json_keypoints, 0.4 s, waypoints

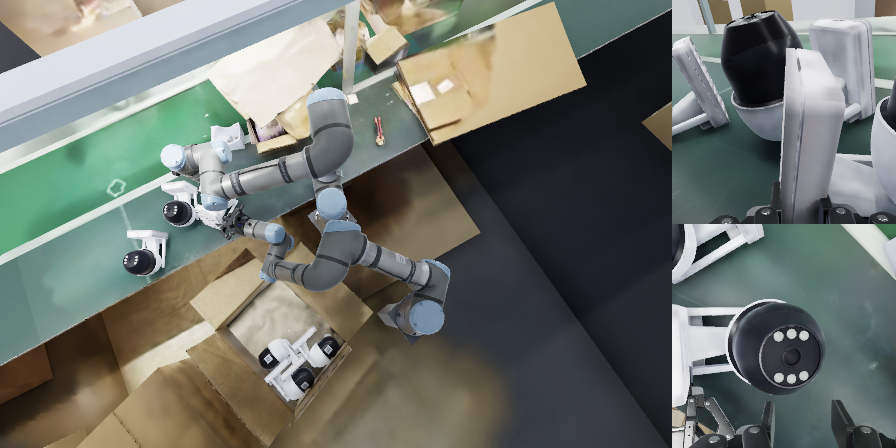R 301 -633 232, -15 -9 -99, -85 -50 17, 43. L 403 -555 71, 53 -76 -37, -84 -53 -13, 25. Camera 242 56 1419, -16 -21 -96, -78 62 0
{"right": {"points": [317.9, -622.6, 350.5, 327.1, -617.6, 226.9, 274.0, -649.2, 237.6]}, "left": {"points": [339.5, -464.2, 116.1, 384.5, -567.1, 68.2, 422.5, -543.3, 74.1]}}

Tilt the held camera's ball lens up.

{"right": {"points": [317.3, -622.4, 351.4, 326.2, -617.5, 227.9, 273.7, -648.8, 238.5]}, "left": {"points": [339.4, -464.2, 116.2, 374.9, -573.0, 66.7, 431.8, -537.4, 75.6]}}
